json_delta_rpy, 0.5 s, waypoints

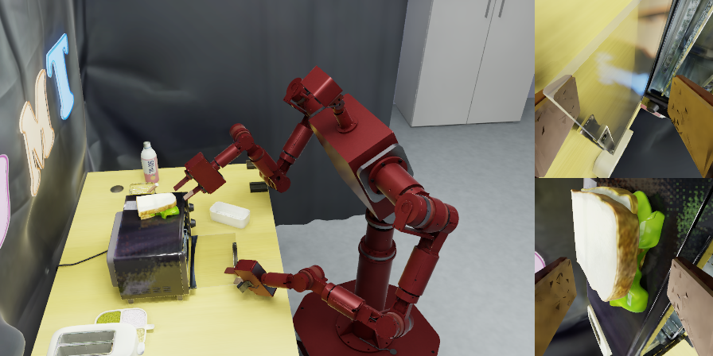R 685 -226 251, 85 3 -53, -53 -1 -85, 50. L 591 39 57, 53 -75 -41, 48 -13 87, 50. Base. Camera 946 1295 1346, -29 -77 -56, -93 36 0

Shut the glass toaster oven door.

{"right": {"position": {"x": -48.6, "y": -1.1, "z": 14.8}, "rotation": {"roll": 0.1, "pitch": -4.0, "yaw": 0.6}, "grip": 0.88}, "left": {"position": {"x": 10.9, "y": -3.8, "z": 68.6}, "rotation": {"roll": 0.0, "pitch": -2.8, "yaw": -0.2}}}
